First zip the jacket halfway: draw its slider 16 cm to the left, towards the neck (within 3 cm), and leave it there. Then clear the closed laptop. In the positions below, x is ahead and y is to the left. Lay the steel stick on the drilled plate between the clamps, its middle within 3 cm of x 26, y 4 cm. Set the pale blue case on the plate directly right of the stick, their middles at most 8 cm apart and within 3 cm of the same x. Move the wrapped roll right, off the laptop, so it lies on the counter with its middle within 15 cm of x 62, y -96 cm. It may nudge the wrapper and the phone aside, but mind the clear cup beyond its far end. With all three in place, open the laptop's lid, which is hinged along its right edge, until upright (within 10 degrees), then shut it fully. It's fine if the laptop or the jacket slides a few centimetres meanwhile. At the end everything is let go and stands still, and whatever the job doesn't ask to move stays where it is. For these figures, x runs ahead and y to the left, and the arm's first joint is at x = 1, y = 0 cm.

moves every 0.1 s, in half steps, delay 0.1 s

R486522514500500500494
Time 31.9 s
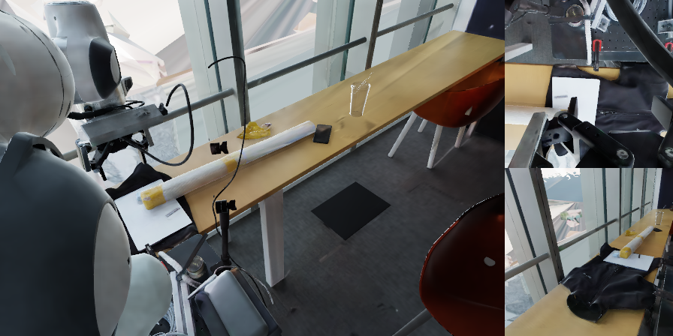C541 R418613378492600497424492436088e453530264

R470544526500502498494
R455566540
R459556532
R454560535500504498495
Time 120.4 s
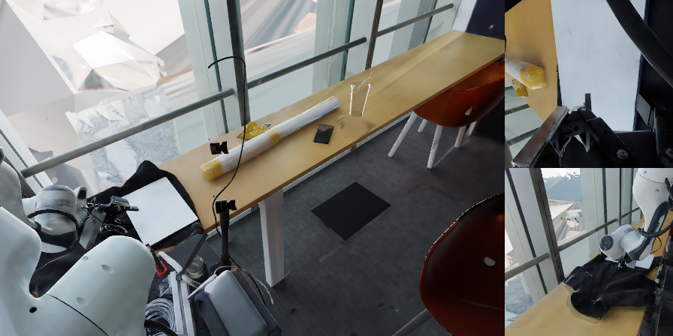C541 R378708429563563544448577464057e368573334

R517452511
R519450509
R517454507
R517458505499496496500
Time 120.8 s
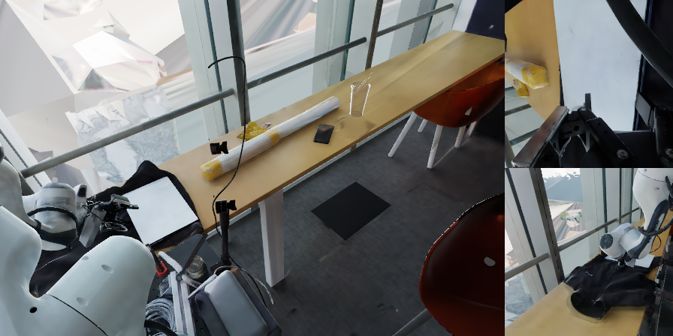C541 R379706430563564544447577465057e368572334

R518462503499494496500
R518464503499494496500
R518466503499494496500
R518466503499494496500
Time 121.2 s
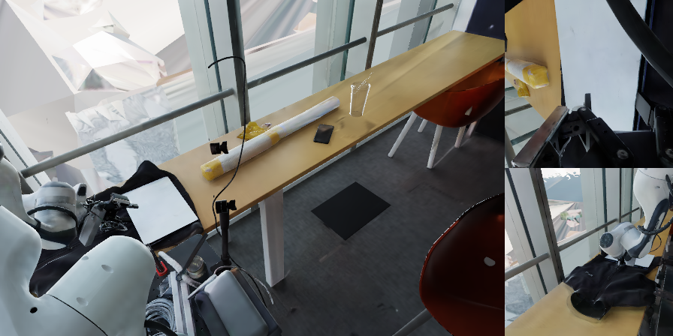C541 R379705431563564544447577465057e369571334

R516468500499496496500
R510476498
R505486495
R499496496
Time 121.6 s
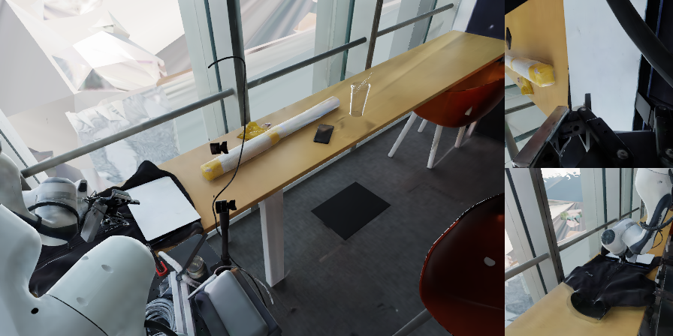C541 R381701431563563545448578464057e370568334

R497504495
R496506497
R496508497
R496508499
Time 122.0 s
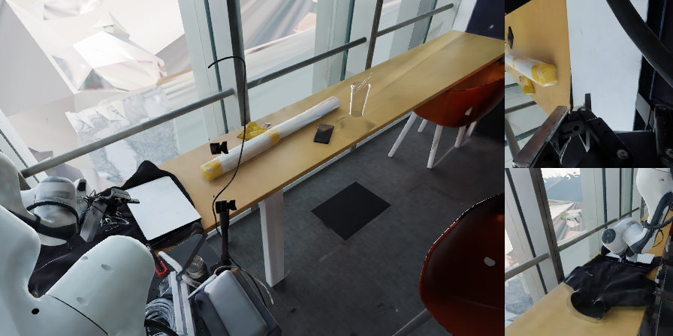C541 R381700431563563545449578464057e370567333

R496508499
R496508499
R496508499
R496508499
R498508502
R498506502
R497504504
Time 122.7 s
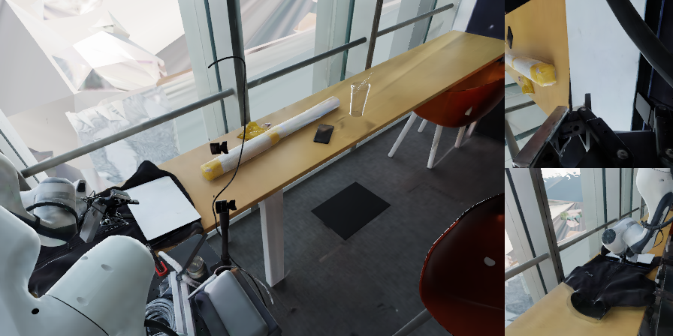C541 R381701430563563545449578463057e370567333

R497504504
R497502504
R499502504
hold
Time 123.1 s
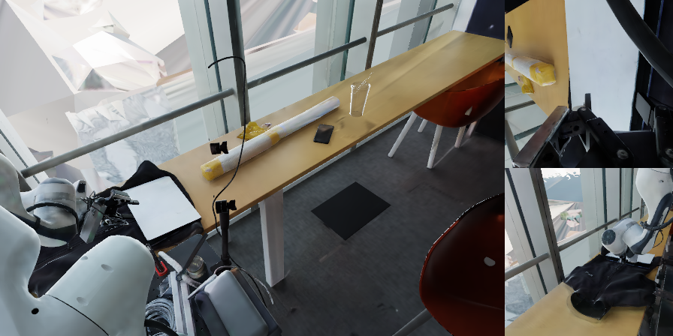C541 R381701431563563546449578463057e369568333

hold
hold
hold
hold
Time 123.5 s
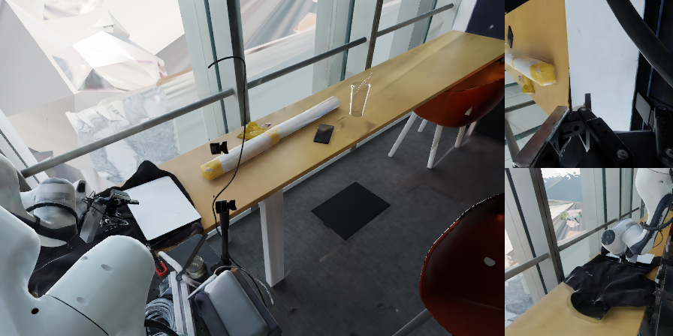C541 R381701431563563546449578463057e369568333

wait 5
R495498495
R489498492
R489496492
R493496493
R497494495
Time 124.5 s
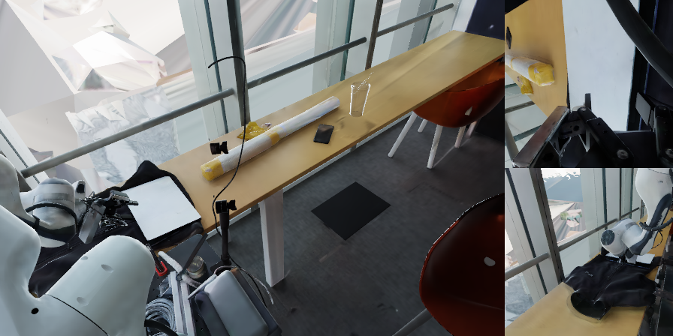C541 R380702430563563545449578463057e369568333

R499494496
R499494496
R499494496
R499494496
R498494498
R498494498
R500494498
R500494498
R502496498
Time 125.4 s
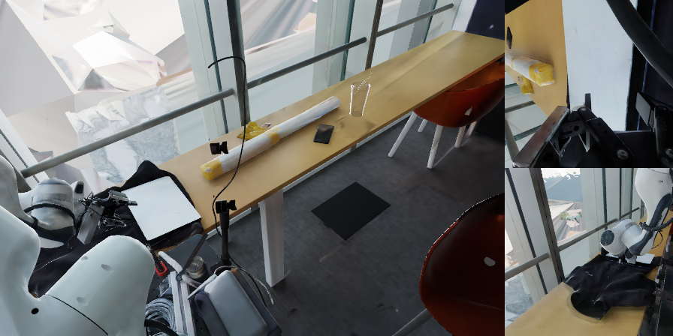C541 R379701430563563545449578464057e369568333

R502496498
R504498499
R504500499
R504500499
R504500499
hold
